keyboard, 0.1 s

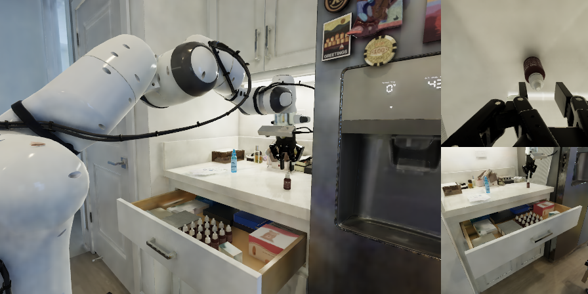R 263 187 898, 11 99 11, -72 0 69, 36. Camera 278, 0 12 99, 100 0 0

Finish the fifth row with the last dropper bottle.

> f4 x1
